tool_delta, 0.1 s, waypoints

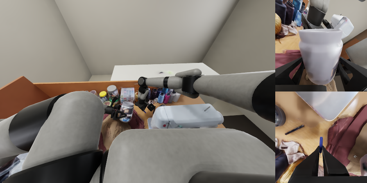R 45 567 340, 12 98 -17, -71 -4 -70, 8. L -88 509 280, 97 22 -6, 9 -62 -78, 86. Base. Camera 653, 0 72 70, 100 0 0

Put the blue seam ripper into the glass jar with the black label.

R486490458487490509492 L500500500501500501459 B500500500
